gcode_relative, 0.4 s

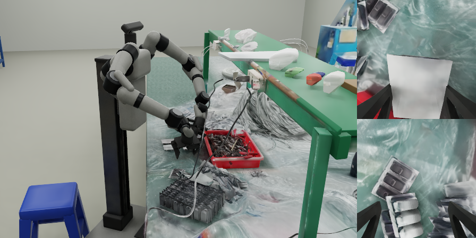R 378 -248 103, -18 29 -94, 74 67 6, 80. L 348 -63 78, -12 -56 -82, -73 61 -31, 59. Camera 900 -1702 840, -34 88 -34, 93 36 0

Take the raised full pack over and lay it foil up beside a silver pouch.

T1 G91 G1 X6.9 Y-11.0 Z-10.3 A-15.1 B-2.1 C4.8 S80.6
T2 G91 G1 X-1.4 Y12.8 Z-9.3 A10.8 B-3.4 C-5.4 S54.4
